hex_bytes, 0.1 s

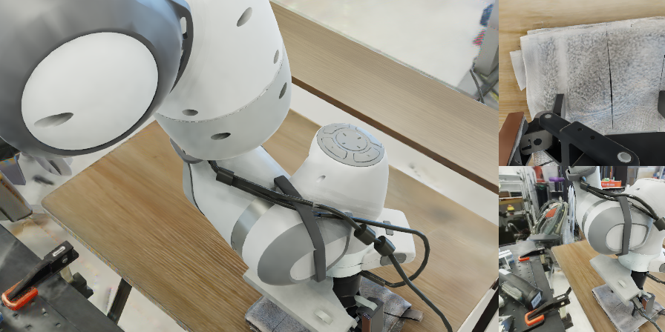R 103 827 491, 0 100 0, -75 0 66, 90. Camera 851, 0 73 69, 100 0 0

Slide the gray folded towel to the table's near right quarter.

800800800800800800000
